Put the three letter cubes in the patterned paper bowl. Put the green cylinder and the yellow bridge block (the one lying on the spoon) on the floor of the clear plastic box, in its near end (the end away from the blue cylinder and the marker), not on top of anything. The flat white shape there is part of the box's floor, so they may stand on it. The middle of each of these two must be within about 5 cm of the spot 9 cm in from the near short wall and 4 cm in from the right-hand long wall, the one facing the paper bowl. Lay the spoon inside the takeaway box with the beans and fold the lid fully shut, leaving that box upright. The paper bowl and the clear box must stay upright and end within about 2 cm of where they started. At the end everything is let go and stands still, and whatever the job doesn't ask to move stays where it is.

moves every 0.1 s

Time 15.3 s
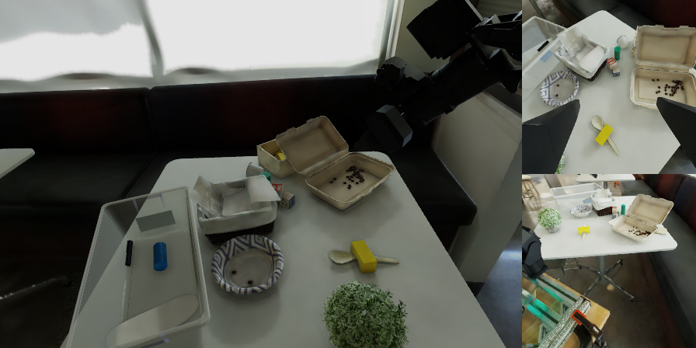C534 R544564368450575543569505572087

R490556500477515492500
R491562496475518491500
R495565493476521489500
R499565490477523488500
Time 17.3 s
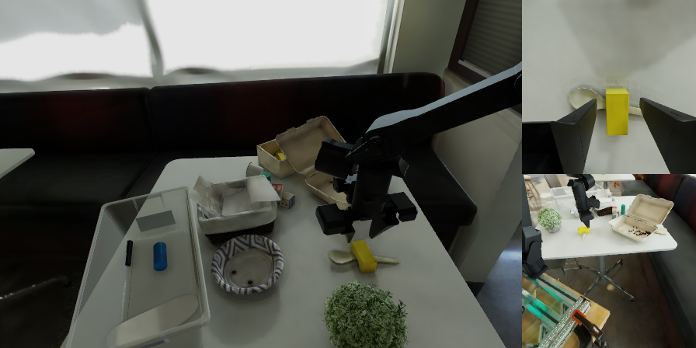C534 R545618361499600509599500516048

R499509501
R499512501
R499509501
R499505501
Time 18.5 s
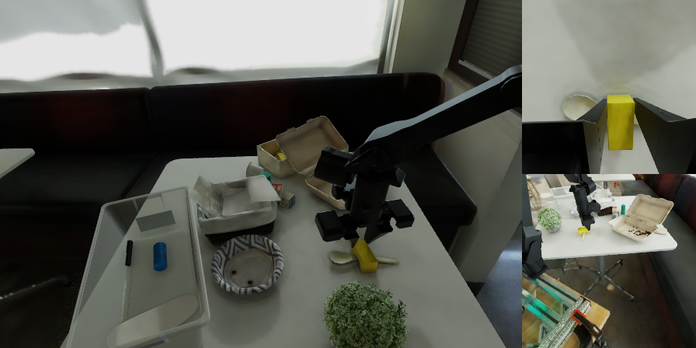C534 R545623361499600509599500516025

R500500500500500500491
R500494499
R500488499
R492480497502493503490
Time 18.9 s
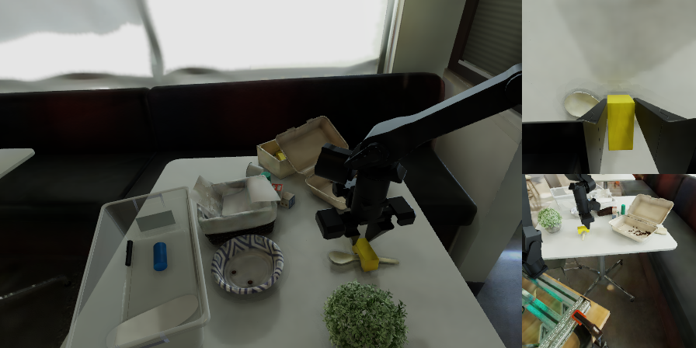C534 R544620361499600509598500517025

R485476494503486506490
R474471490504483507490
R468468487504483507490
R464466486505484508490
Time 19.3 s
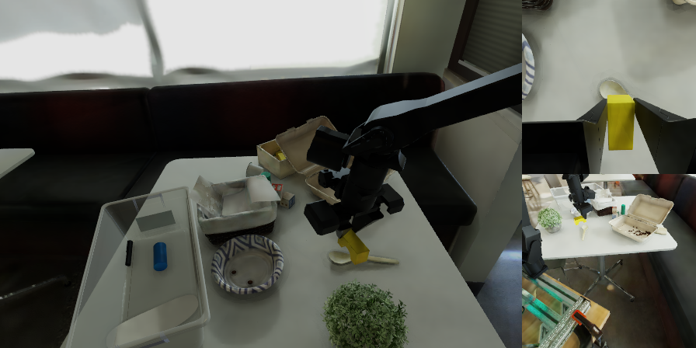C534 R534609356487598512592508539025

R465466486505484508490
R464466485505483507490
R464466485505483507490
R463467486505484507490
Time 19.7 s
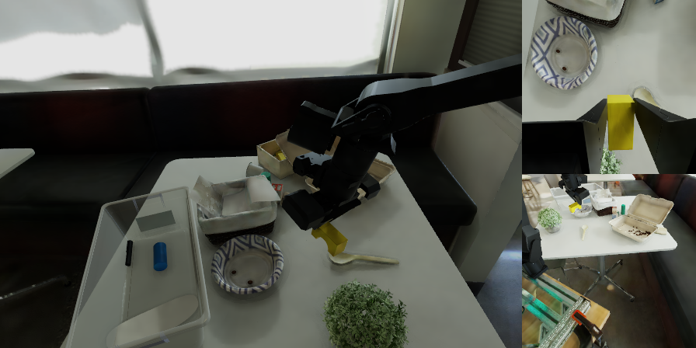C534 R521597351475596513581513557025

R464467486505484507490
R464467485505484507490
R464467486506484507490
R468471487506484507490
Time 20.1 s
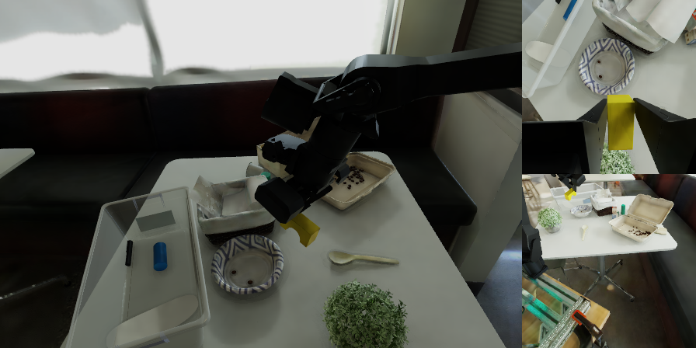C534 R506584346463592512565516575025

R473475489507484507490
R486487495504490505490
R495496498501497502490
hold
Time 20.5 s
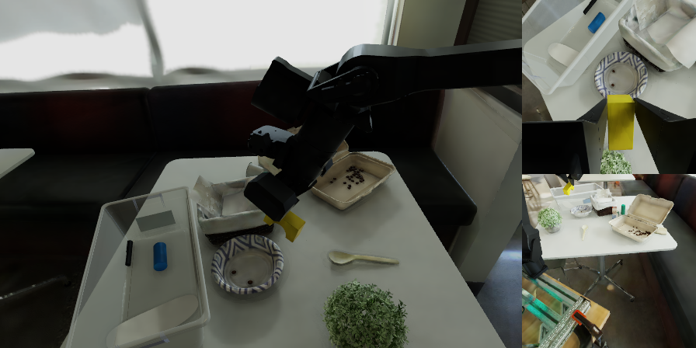C534 R499578343455589511552516584025

hold
hold
R492499499502497501490
R472501495505490505490
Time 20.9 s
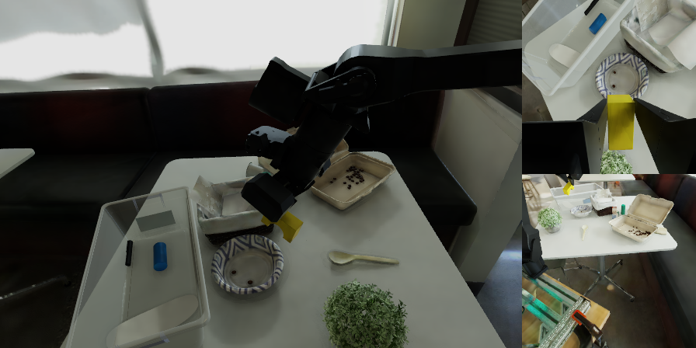C534 R497579342454588511549515586025

R448503489508480509490
R430505482512473513490
R422505475515470516490
R423507470517470517490
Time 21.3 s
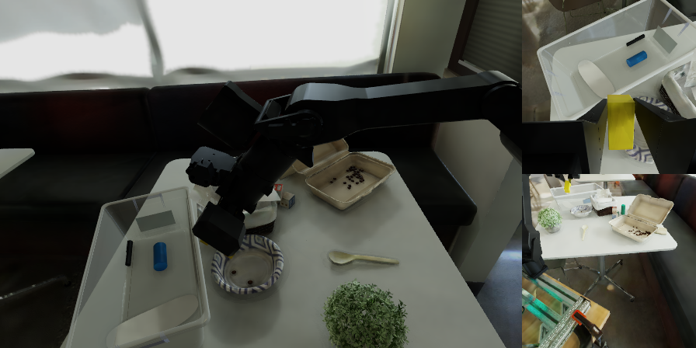C534 R469582334435576503512506599025

R433507469516473516490
R449507472513479513490
R470504481508487509490
R488502493503495504490
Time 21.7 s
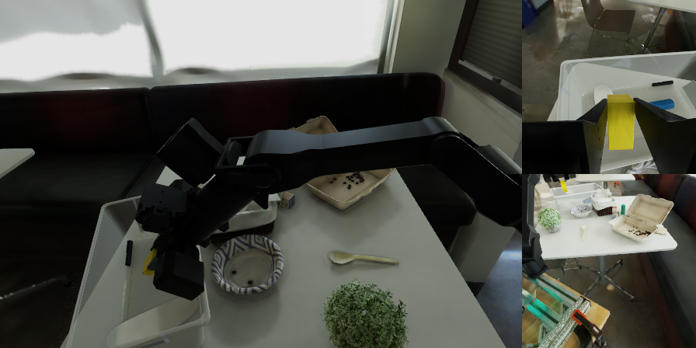C534 R452585324424565495486491599025

R497500500
hold
hold
hold
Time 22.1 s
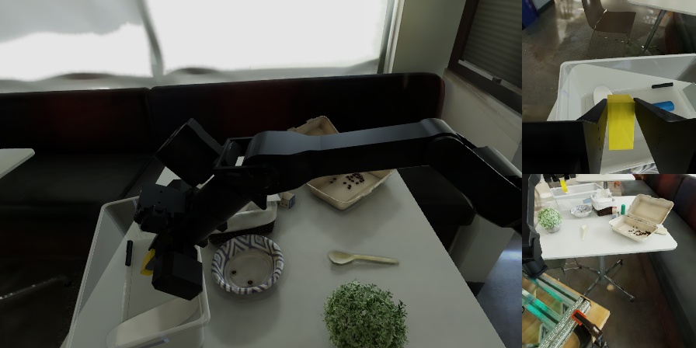C534 R452585324424565495486491599025

hold
R500506500500500499490
R500510500500500498490
R500514500500500497490
R499515500500500497490
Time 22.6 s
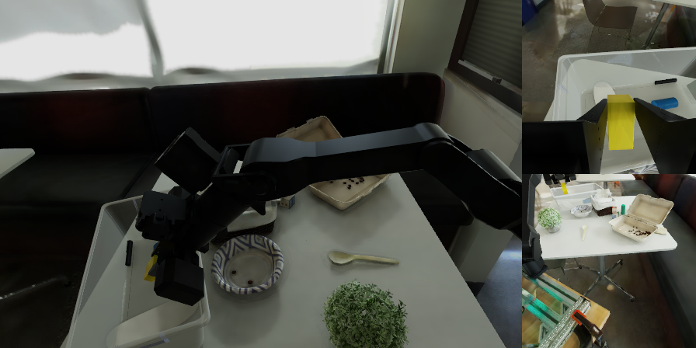C534 R452589324426567495485492599025

R499514499500500497490
R499514499
R500514500500500497490
R500514500500500497490
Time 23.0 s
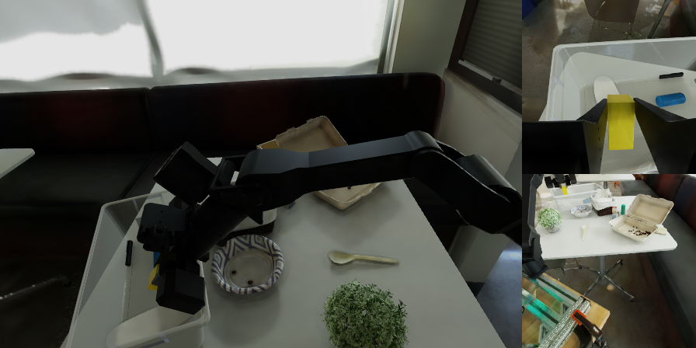C534 R452595324429570494485493599025

R499514500500500497490
R499514500500500497490
R499514500
R499514500
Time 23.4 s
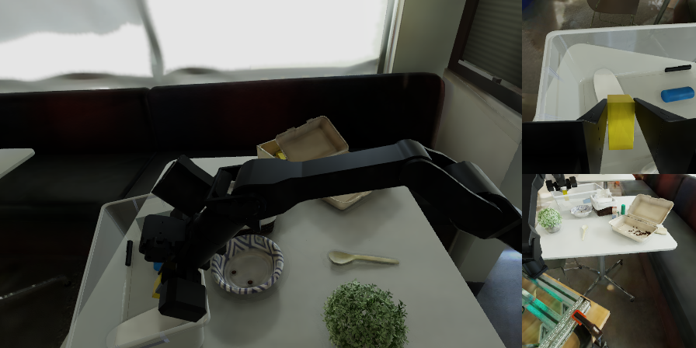C534 R452600324431572494485494599025

R500515500
R500514500
R500511500
R499506500
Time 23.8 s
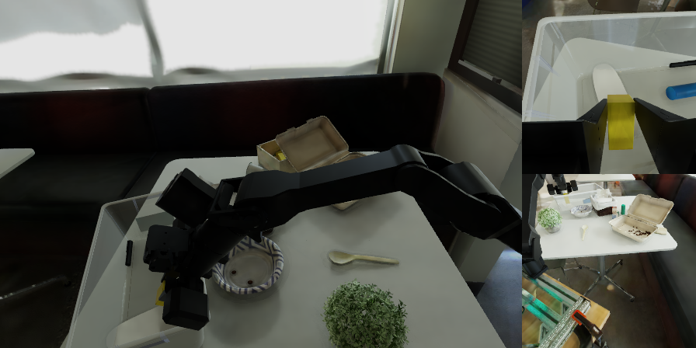C534 R451605324431572494485494599025

R500504500
R500504500
R500501500500500499516
R500500500500500499516
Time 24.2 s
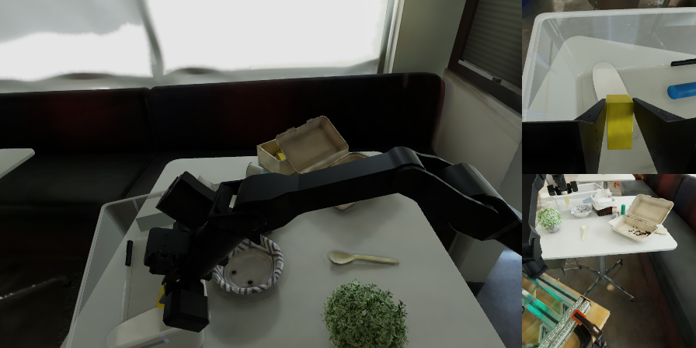C534 R451606324431573494485494599035

R500499500500500500512
hold
hold
hold
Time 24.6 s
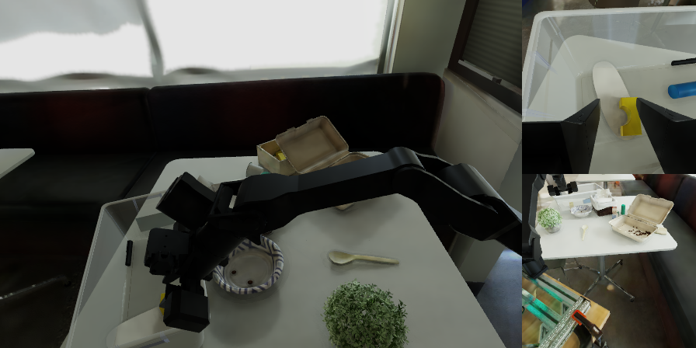C534 R452606324432573494485494599040

hold
R501494500
R503489500
R509482502501504497500
